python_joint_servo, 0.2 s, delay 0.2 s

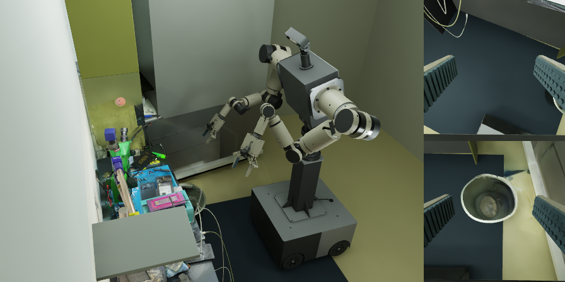R joints 119 -89 69 83 -9 -60 -155, 528 -424 -142, 59 0 -81, 0 -100 -1, 76. L joints -131 -122 137 -102 42 125 -48, 563 271 130, 49 21 -84, 39 -92 0, 76. Base. Camera 1104 1558 1257, -25 -79 -56, -95 30 0
right.servo_j([2.071, -1.555, 1.199, 1.444, -0.156, -1.041, -2.709])
right.gripper.move(0.076)
left.servo_j([-2.284, -2.126, 2.395, -1.778, 0.738, 2.179, -0.837])
left.gripper.move(0.076)
base.move(0.000, 0.000, 0.000)

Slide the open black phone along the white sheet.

base.move(0.005, 0.002, -0.008)
